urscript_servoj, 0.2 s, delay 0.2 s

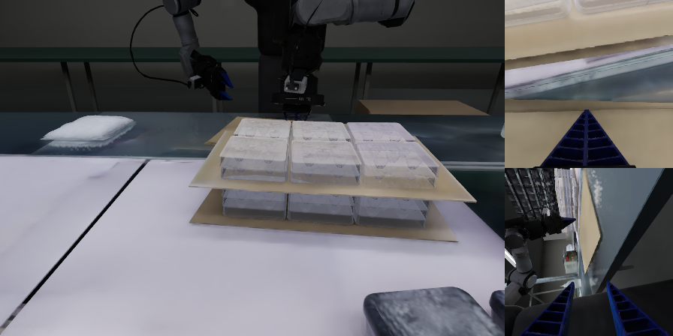R joints 36 -49 57 -70 -22 -81 -15, -10 -209 59, 84 51 -20, -17 -10 -98, 45. L joints -65 24 -68 -83 44 77 26, 408 -5 38, 31 -6 -95, -20 -98 0, 1. Camera 1139 -62 298, -90 -5 -42, -6 100 -1
servoj([0.6367, -0.8610, 1.0026, -1.2158, -0.3906, -1.4140, -0.2570]) # right
rq_move(145) # right
servoj([-1.1389, 0.4122, -1.1863, -1.4540, 0.7754, 1.3357, 0.4535]) # left
rq_move(254) # left

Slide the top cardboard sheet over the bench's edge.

servoj([0.6276, -0.8054, 0.9576, -1.1022, -0.3083, -1.4710, -0.2032]) # right
rq_move(146) # right
servoj([-1.1325, 0.4050, -1.1934, -1.4356, 0.7685, 1.3203, 0.4606]) # left
rq_move(251) # left
